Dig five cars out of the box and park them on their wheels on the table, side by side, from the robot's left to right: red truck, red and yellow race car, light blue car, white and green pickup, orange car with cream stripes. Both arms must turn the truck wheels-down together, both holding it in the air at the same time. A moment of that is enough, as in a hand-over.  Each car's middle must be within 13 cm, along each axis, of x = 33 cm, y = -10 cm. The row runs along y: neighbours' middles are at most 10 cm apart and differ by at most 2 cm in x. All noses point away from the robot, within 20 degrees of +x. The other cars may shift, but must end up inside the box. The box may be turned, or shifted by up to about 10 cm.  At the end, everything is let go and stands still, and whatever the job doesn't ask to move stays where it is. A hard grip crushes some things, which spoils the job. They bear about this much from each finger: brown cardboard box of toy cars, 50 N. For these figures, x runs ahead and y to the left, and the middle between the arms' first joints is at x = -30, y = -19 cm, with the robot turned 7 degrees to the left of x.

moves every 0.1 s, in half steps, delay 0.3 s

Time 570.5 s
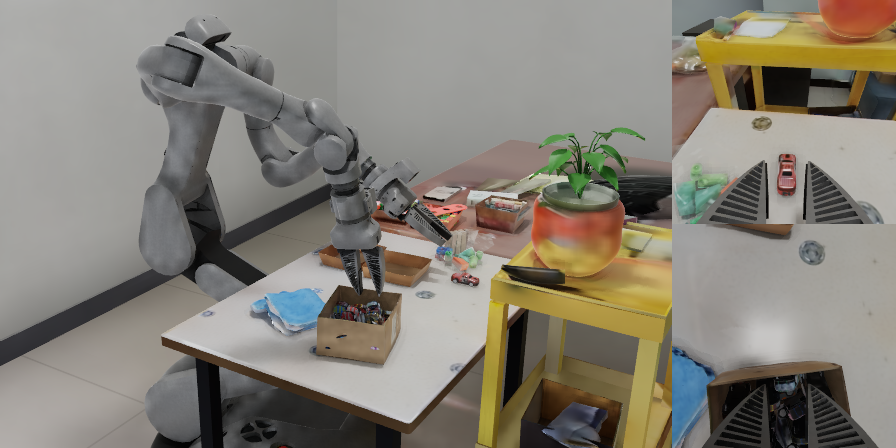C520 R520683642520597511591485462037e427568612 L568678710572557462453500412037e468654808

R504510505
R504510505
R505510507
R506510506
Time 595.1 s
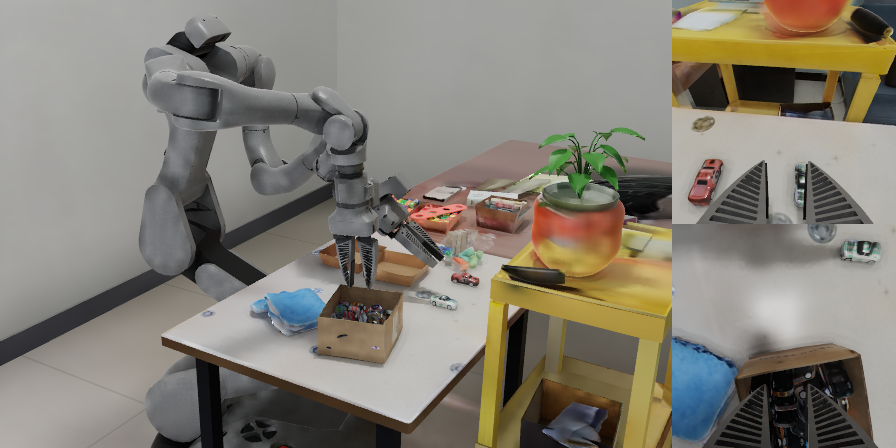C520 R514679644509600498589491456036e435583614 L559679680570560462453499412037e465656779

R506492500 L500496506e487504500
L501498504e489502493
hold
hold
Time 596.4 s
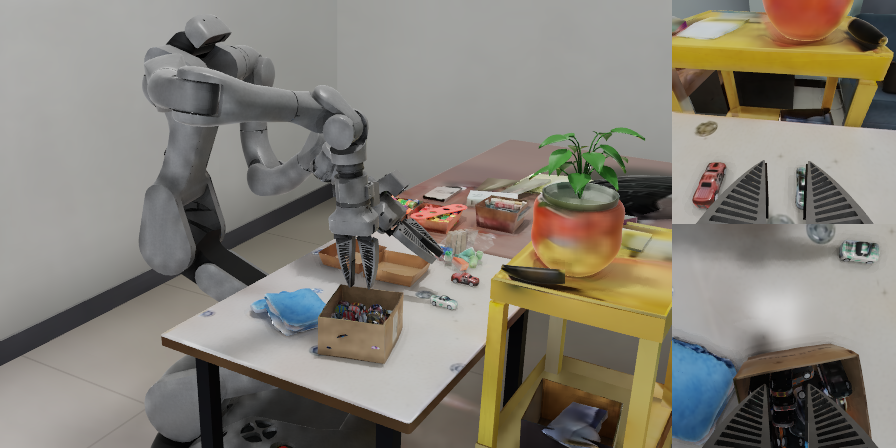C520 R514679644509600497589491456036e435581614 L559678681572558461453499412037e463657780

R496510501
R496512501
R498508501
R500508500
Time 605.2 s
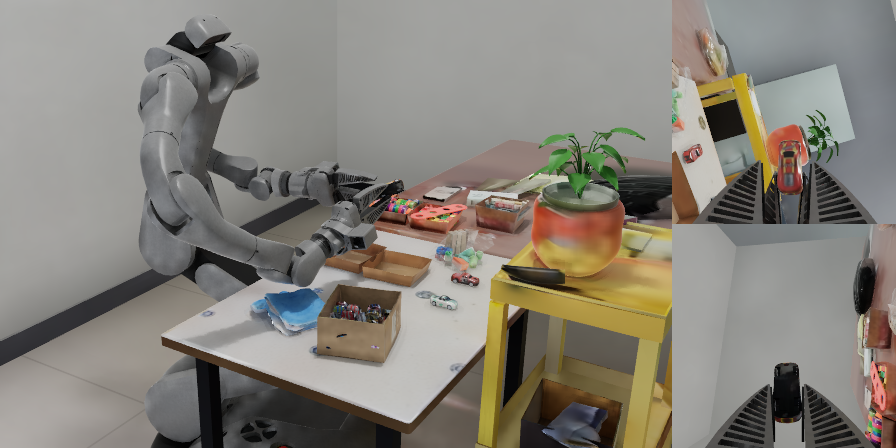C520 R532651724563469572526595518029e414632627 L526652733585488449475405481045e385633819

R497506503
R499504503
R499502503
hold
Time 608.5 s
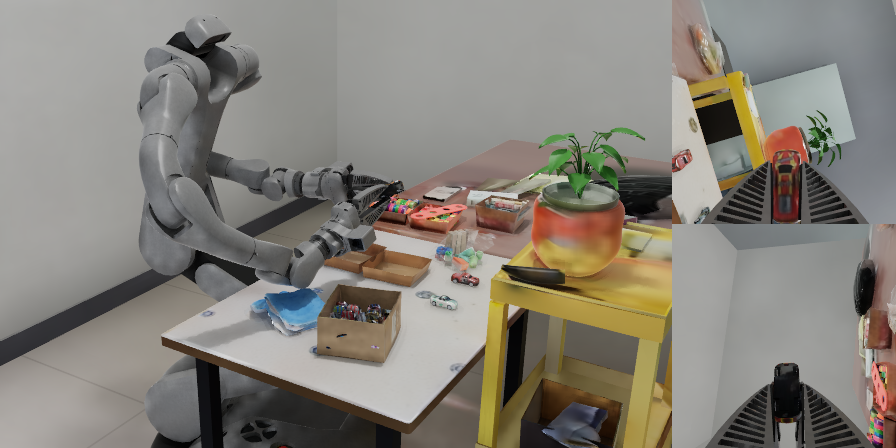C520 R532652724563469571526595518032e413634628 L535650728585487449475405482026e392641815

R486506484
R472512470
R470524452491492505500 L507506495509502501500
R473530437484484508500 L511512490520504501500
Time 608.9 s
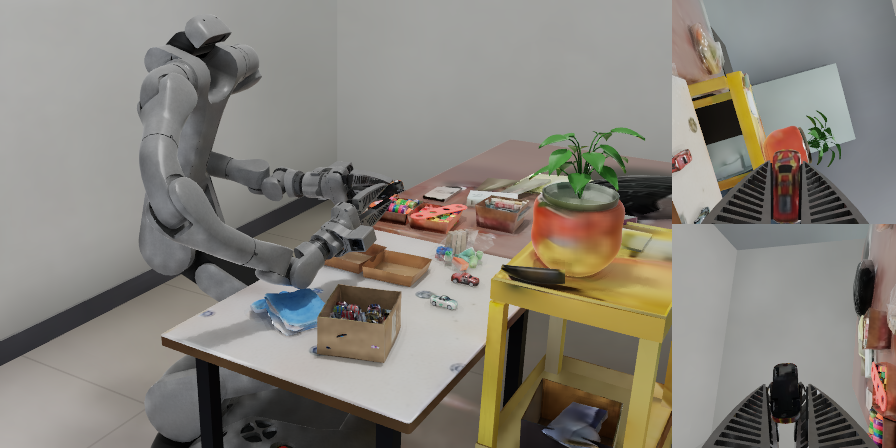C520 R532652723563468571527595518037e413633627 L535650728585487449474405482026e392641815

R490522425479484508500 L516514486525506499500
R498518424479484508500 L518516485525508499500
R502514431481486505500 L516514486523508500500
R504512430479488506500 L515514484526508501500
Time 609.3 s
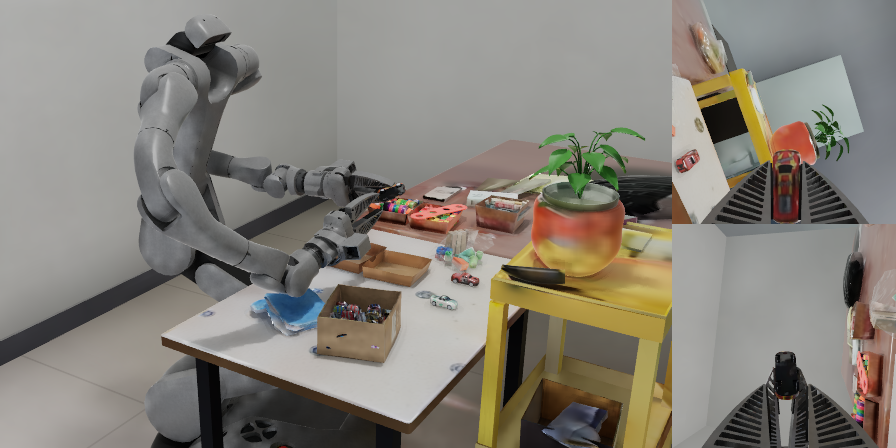C520 R526657712557478579521597512037e411627623 L537652726584494446475407472026e394642817

R503512427477488506500 L517516483528506500500
R503512427479488506500e523482492 L517512483525506499500
R504508428479488506500e524486496 L519514482523508500500
R502512429477490508500 L522516484525508499500
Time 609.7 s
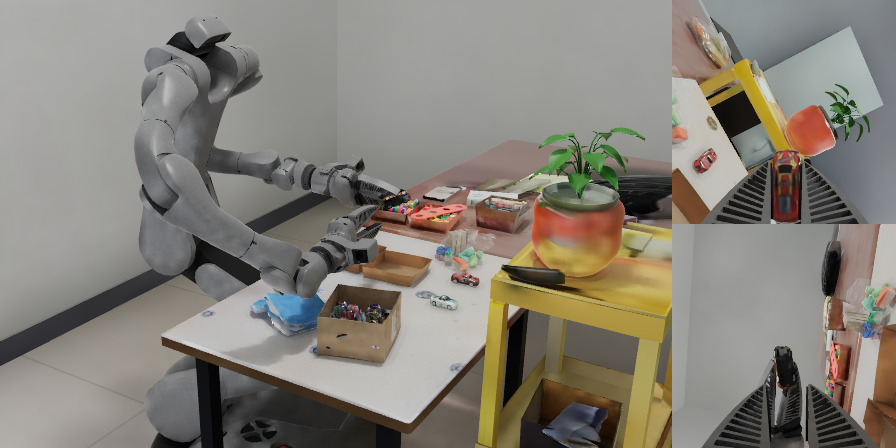C520 R526661699549493587516599499037e415621620 L540656723581505441474414457026e400644820

R502508431477492506500 L522516484527506499500
R504502428478492504495 L524516483527506499500
R501502427475492503495 L524518478528508500500
R501502434476492504500 L525516480525508499500
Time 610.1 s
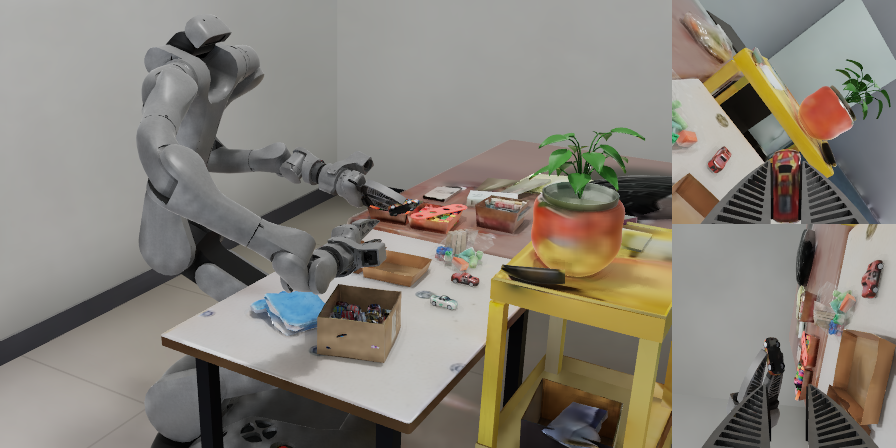C520 R525665685542510590511598484037e420617618 L544660719578516440472422443026e409648822

R499502432475494503500 L529518479525506499500
R497502429475494503500 L532524476528506500500
R496502436477494502500e518480498 L527522475525506499500
R494500438475494501500 L535526472525508499500
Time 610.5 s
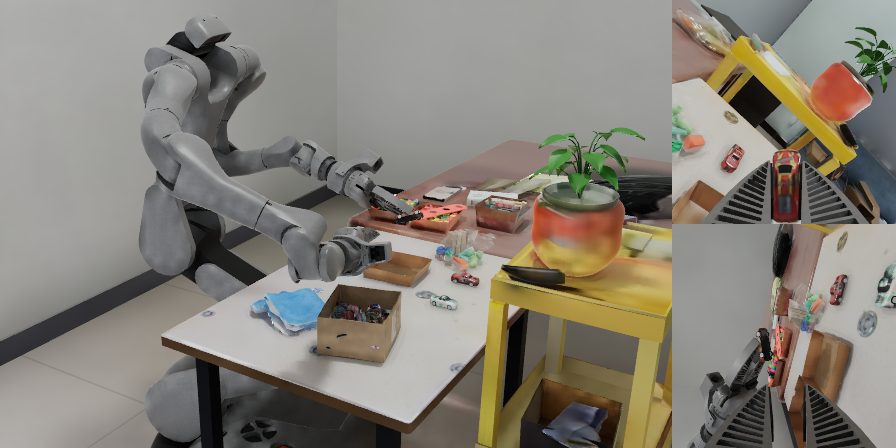C520 R524667671536527589510594467032e425611617 L548665715575528440470434431026e421653821

R489504436473492501500 L540536469530508502500
R493500445478494499500 L535526472523506500500
R494498449478494499500 L538524469521506499500
R486504445472492500500 L545538466528506500500
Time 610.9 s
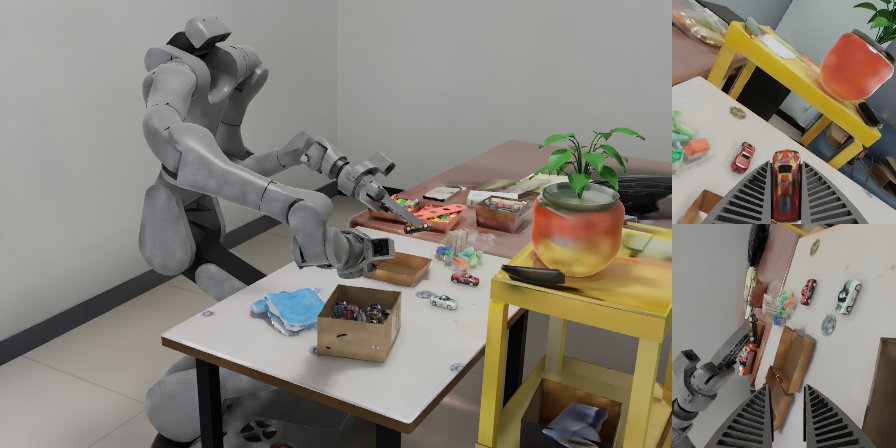C520 R521670657530545584510586450032e428607616 L554672710571541443467449421026e436657816

R489498453477494500500 L542532470526506501500
R487500454477492500500 L544528469525506499500
R484504450474488499500 L546536464528506500500
R489496464480490497500 L540528470523506500500
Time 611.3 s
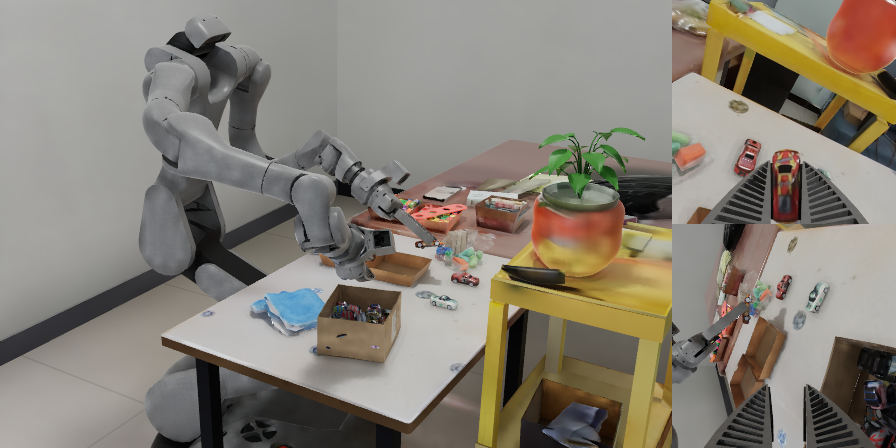C520 R519671647527558577513577437032e429602615 L561678703568551448463462415026e452658808

R490498465478488497500 L543526472526506501500
R484506457471484498500 L546538468534508500500e579476431
R492498473482488498500 L533520475522506501500
R492498477482486498500e501468496 L525516480520506501500
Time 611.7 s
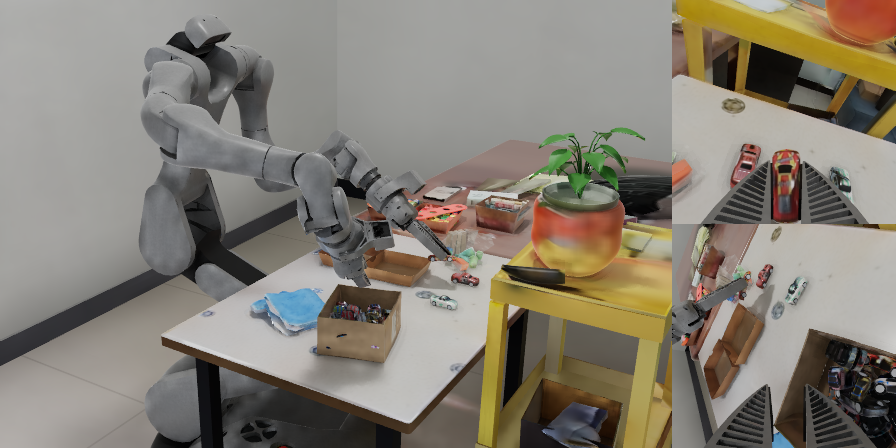C520 R515673638521571567518565426032e428597613 L568686697565561455460478411026e466657799

R487506471474480499500e501464496 L525532482529506502500
R503490467470474494500 L520534484522506501500
R499496473471474498500 L512532491510502498500
R496500482475472501500 L507532502
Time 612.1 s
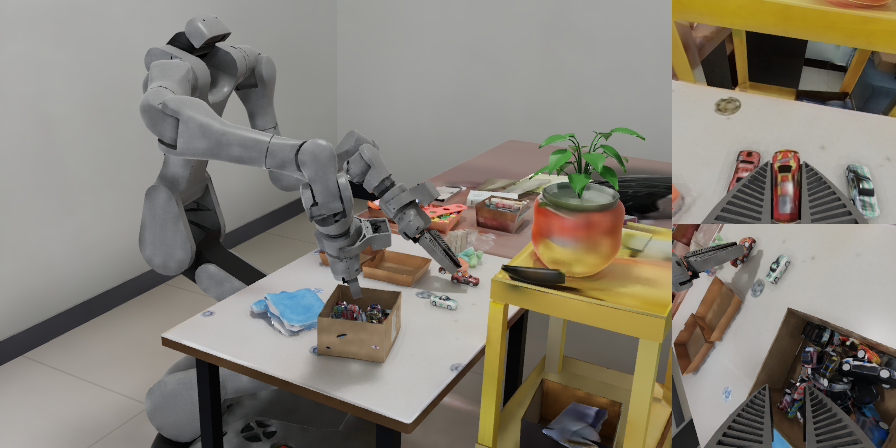C520 R511676631513582556526552419032e428593613 L574693692563569465455495411026e477653790

R495502485475472501500 L503528503
R498502488475470501500 L504516505500500500514
R498504488475470503500e520464503 L499510504501500502511
R500502494478472504500e523460504 L499504504501500502506
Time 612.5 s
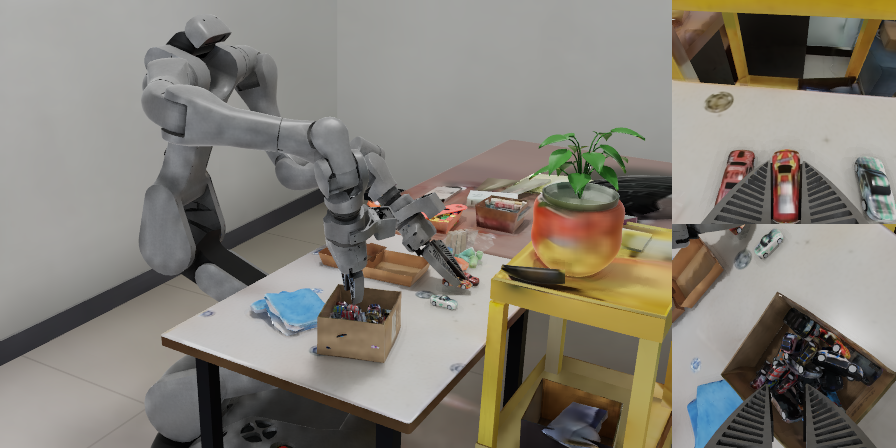C520 R509677625504591540541535416032e431588613 L575698691563570467454499411026e481651787

R512492493477472500500
R510496492479474501500 L491486505
R502502495484478502500 L483472511
R502500499490484502500 L475456513499500496500
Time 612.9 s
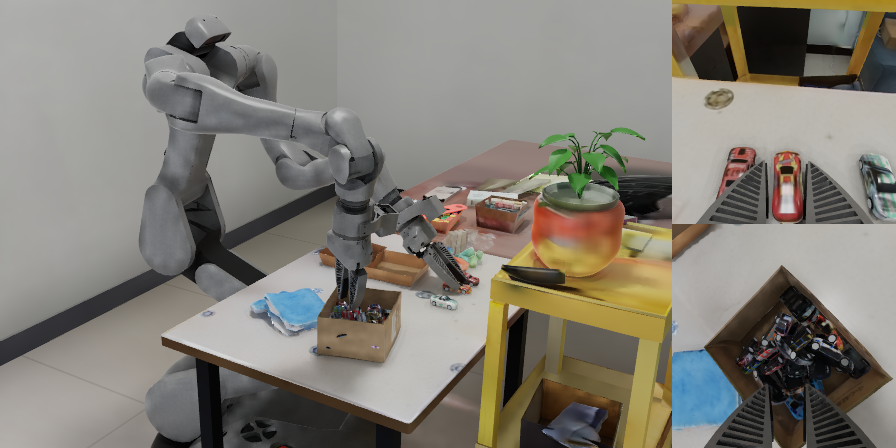C520 R508679622495597524556522420032e434583614 L575699691562571467453499412037e480651788

R502500499492490501500e510474503 L472448517495502493500
R501500502496494499500e505472502 L481470511496502495500
R510490505 L487476516496500495500
R506492504 L487470516495500493500
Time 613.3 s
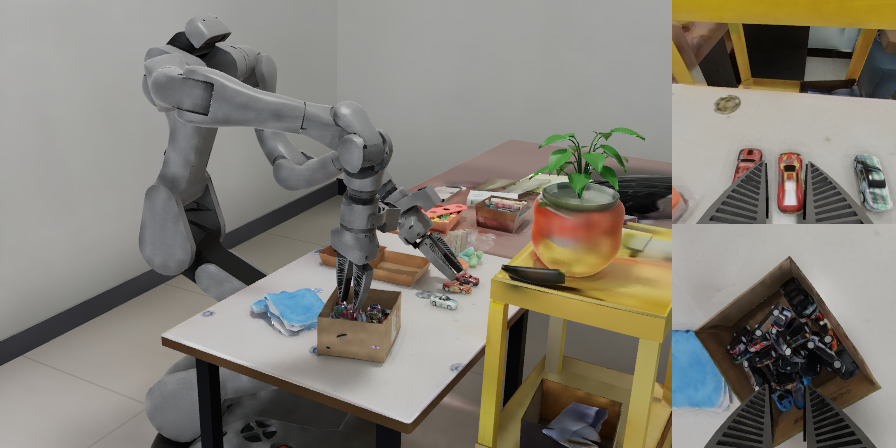C520 R507681620490599514564517425032e437580614 L572690694564569465453499412037e478652789

R501498504 L487468517497500492500
R499500504 L488476515498500494500e479510508
Re505482502 L491482512
Re505478502 L492488507499500498500
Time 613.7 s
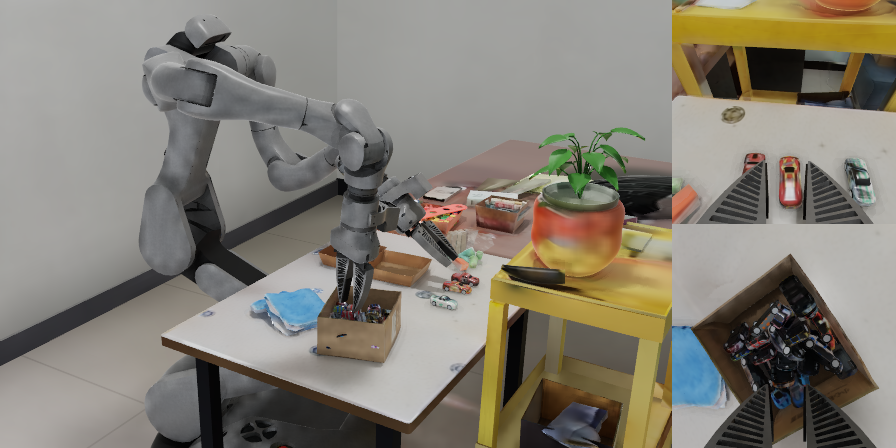C520 R508679620491599513565515426032e437577615 L569684696567564463453499412037e474654792

R511490496 L494488506499498496500
L495490508
L496490508
L496492508499498498500
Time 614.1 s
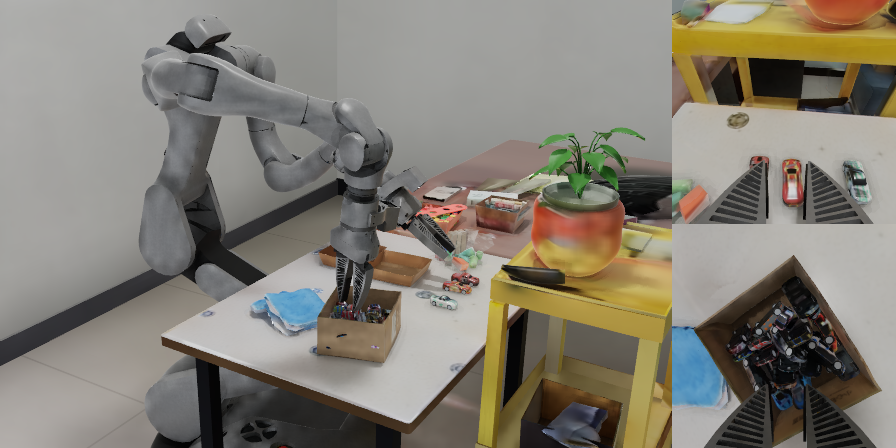C520 R508679621491599513566515426032e437575615 L568681698569562463453499412037e472655793

L496492506
Re506482504 L496492506499500496500
Re506480504 L498494505
R508492499 Le492504496
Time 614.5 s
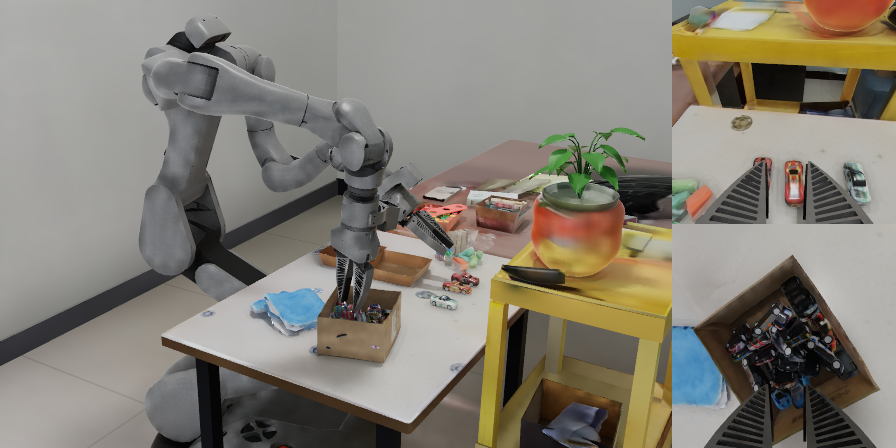C520 R508679621491599513565515426032e438574615 L567679699570561463454499411037e470656793

Le492502490
hold
hold
hold
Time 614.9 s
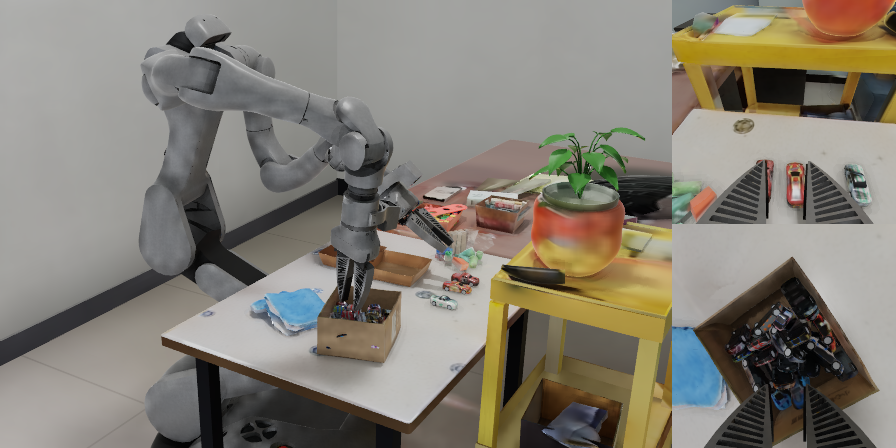C520 R508679621492599513566515426032e438573615 L567678699571560462453500412037e469656794

hold
hold
hold
hold
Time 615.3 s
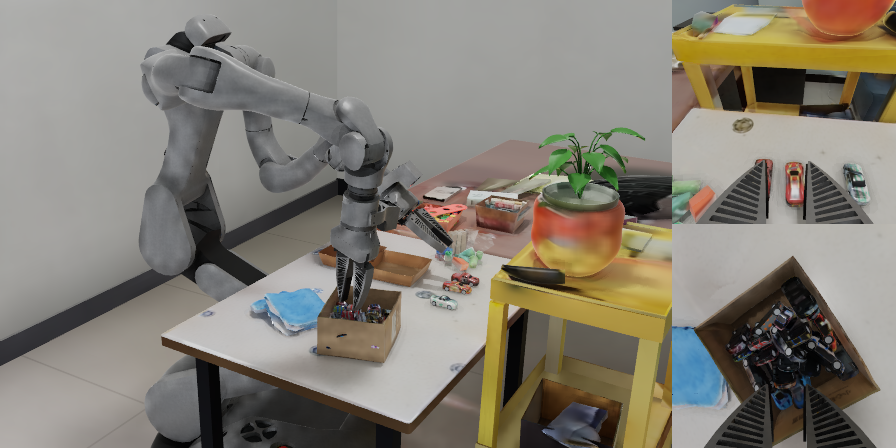C520 R508679621491599513565515426032e438572615 L567678699571560462453500412037e469656794

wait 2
R498506501500498500500
R496510501500496500500
R492512503501494502500
R492510501
R494510500500496500500
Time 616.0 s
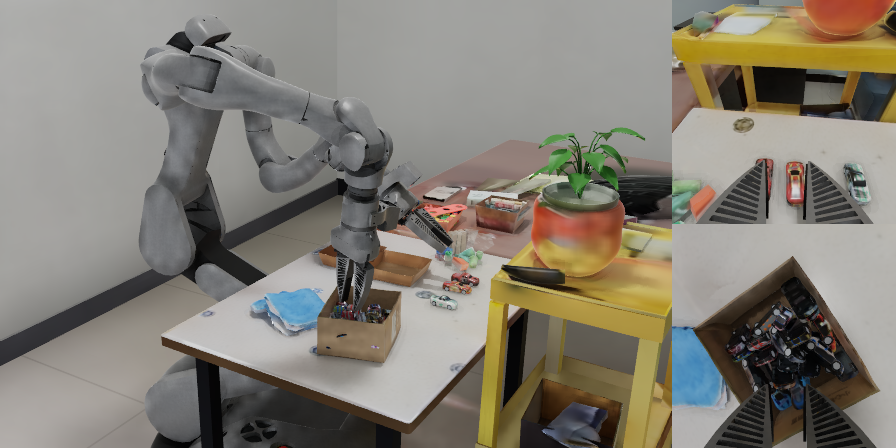C520 R508679621492599513566515427032e438572615 L567678699571560463453500411037e469656794

R496512499
R494516500498496501500e503494501
R494512500e505492502
R501504504
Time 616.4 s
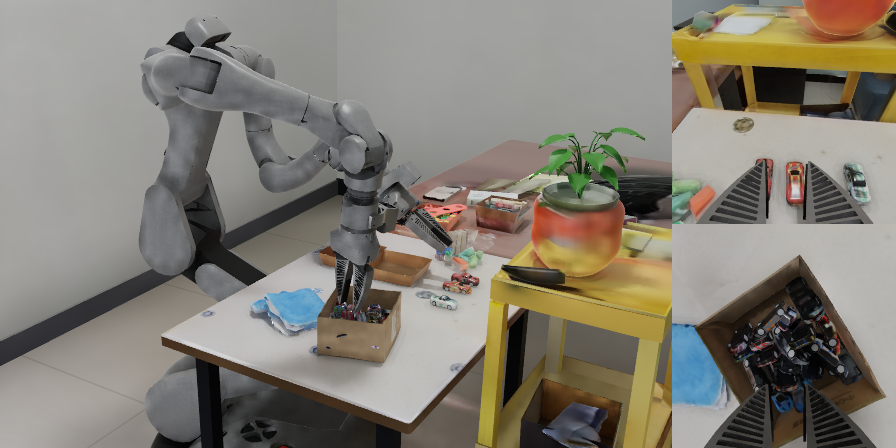C520 R508681622491599513568516428032e438572615 L567678699571560463453500411037e469656794

R501508504
R497512503
R495512504
R497512503
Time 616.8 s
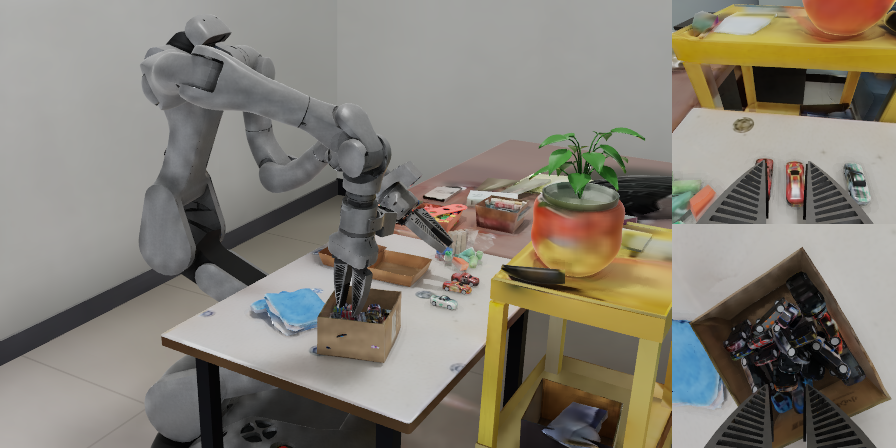C520 R507683621491599512569515429032e438572615 L567678699571560463453500411037e469656794

R496514506
R496514506
R498510505
R498510505
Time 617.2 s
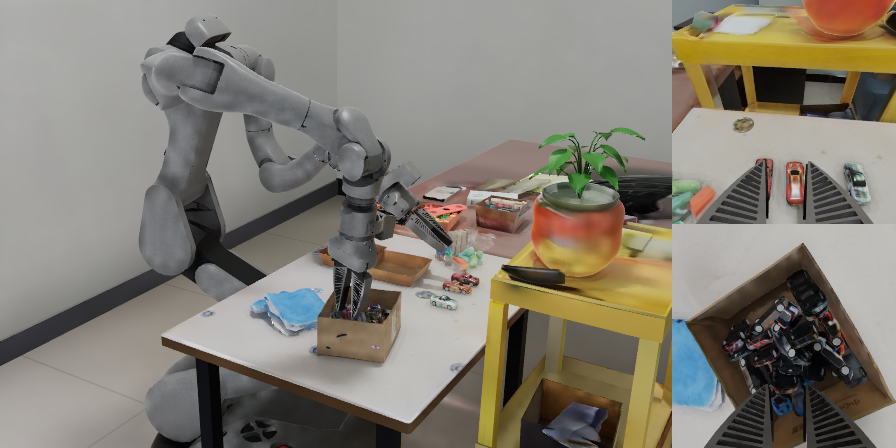C520 R507685621491599512569515429032e438573615 L567678699571560463453500411037e469656794

R499510504
R499512504
R499508504
R499508504
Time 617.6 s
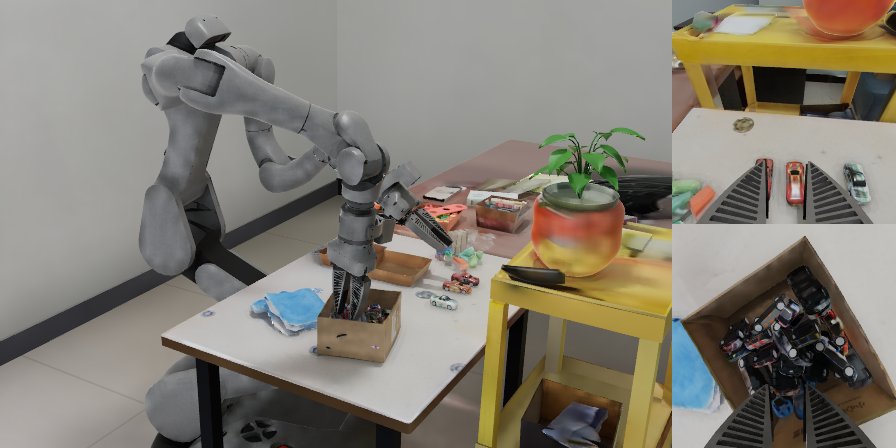C520 R506687622490599512569515429032e438574615 L567678699571560463453500411037e469656794

R499510504
R499512504e505498502
R499510504e505496502
R503506501
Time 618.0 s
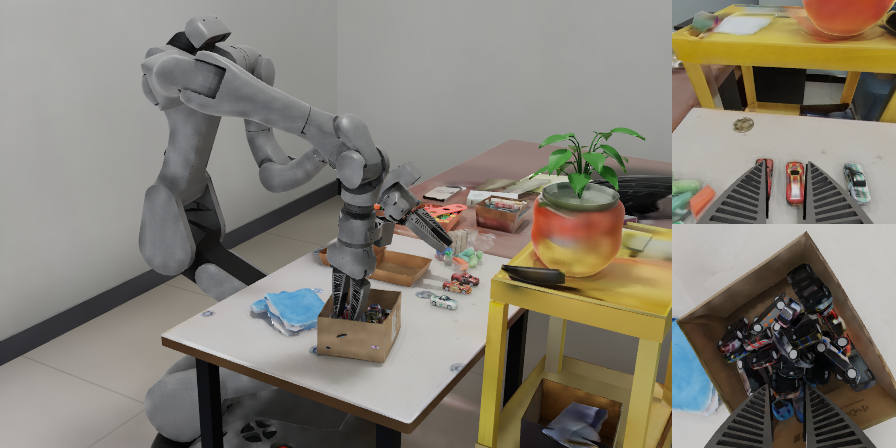C520 R506689622491599512569515429032e438574615 L567678699571560463453500411037e469656794

R501508502
R497512503
R497510503
R497506503503500501494
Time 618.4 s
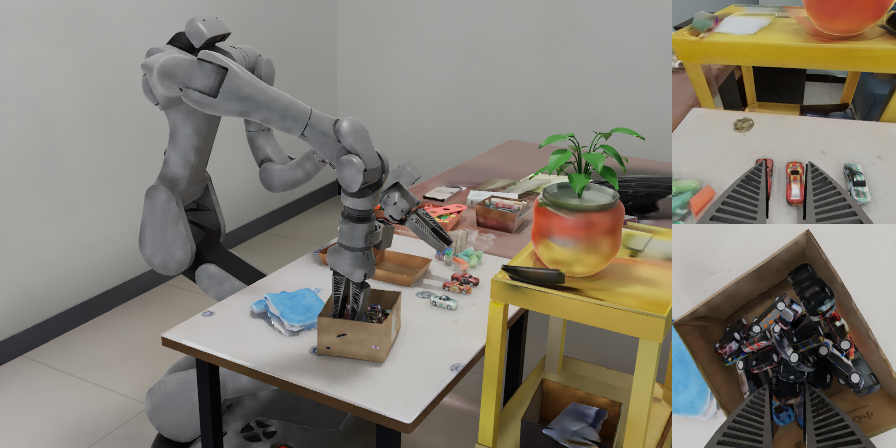C520 R507690622491599512569515429032e439574616 L567678699571560463453500411037e469656794

R499504503503500501494
R497504503500500500488
R497504503500498500494
R500500500500500500488
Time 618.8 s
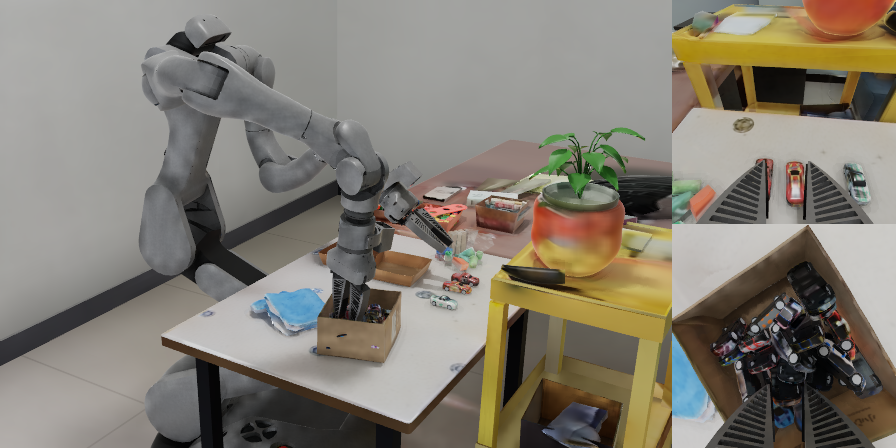C520 R506691622491599513569516429029e439575616 L567678699571560463453500411037e469656794

R500500500500500500494
R500500500500500500494
R500500500500500500494
R499496498500500500504 L490496502500504494500
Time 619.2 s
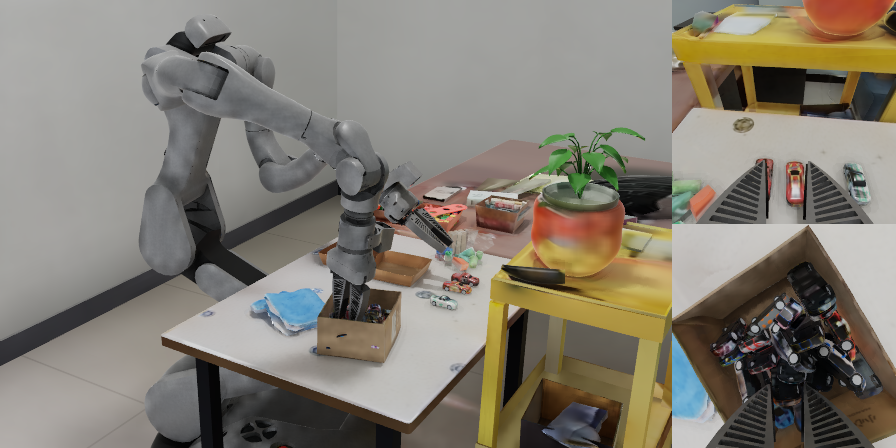C520 R506692622491599513569515429028e439575616 L567678699571560463453500411037e468656794

R499492496 L478490504499508485500
R496482489 L463488509497512475500
R496472482 L454486515497516469500
R497454480 L449488519497518467500
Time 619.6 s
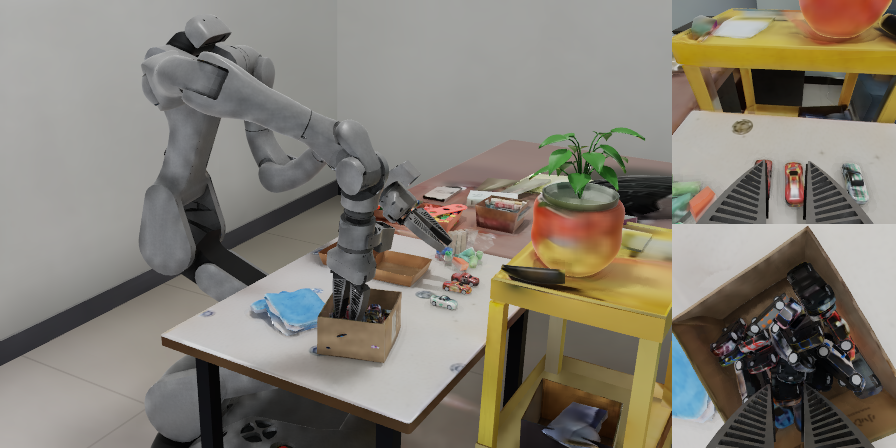C520 R507691622491599513569515429028e438574615 L565676699572556460451501413037e467656800

R496440478 L445488518498518467500
R499428485 L446492515498516471500
R500424494 L452494513498514477500
R500426494 L455494512499512479500
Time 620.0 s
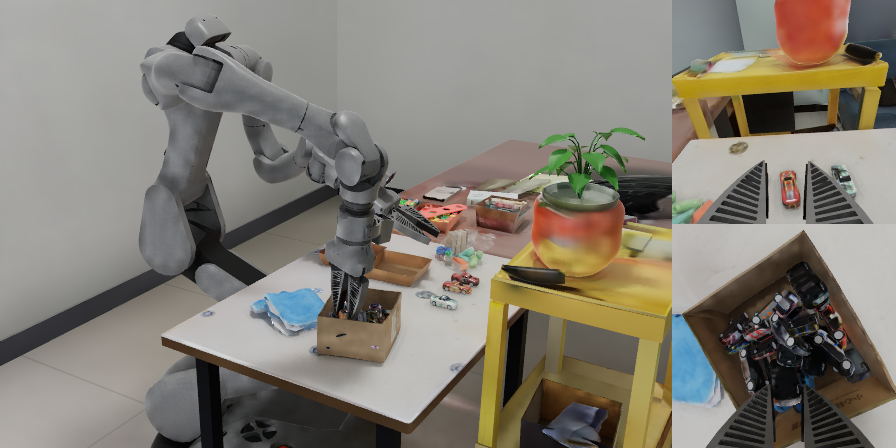C520 R505683619491599513569516429028e437570615 L556672701578537450443512419037e462652820

R492436514506508504500 L447492511497512475500
R486444537512514510500 L438490512499514473500
R490462531510512509500 L450500510499512481500
R492472541509512507500 L455500510500510483509
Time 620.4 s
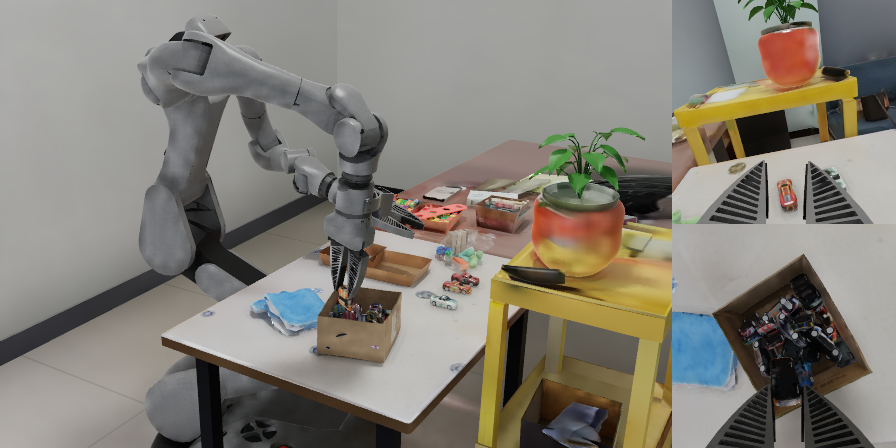C520 R504669620490598515568518429028e435565615 L547668703579521443439521424037e458645834

R486476561514516508500e507476508 L448492510499510479509
R482476568514518510500e505476509 L443492512499510479505e478484523
R484478561512516509500 L441492513501508478500e477488519
R482482566514518508500 L438492512501506478500
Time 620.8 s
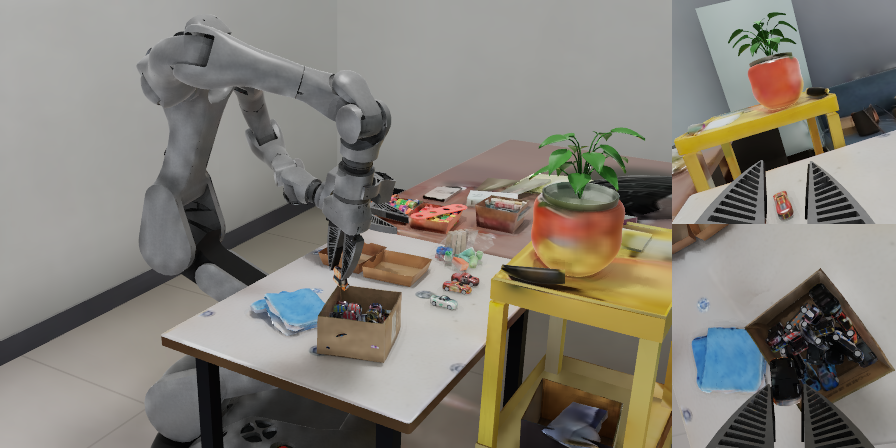C520 R501663630485595526558530425028e436562616 L537666705577508436437530428044e455640841

R480482569515518507500 L436490513501508478500
R480484569515518507500 L440486511502508476500
R483486570515520507500e493494498 L440486509502506476500
R481488564515518507500e491492499 L445488507503504478500
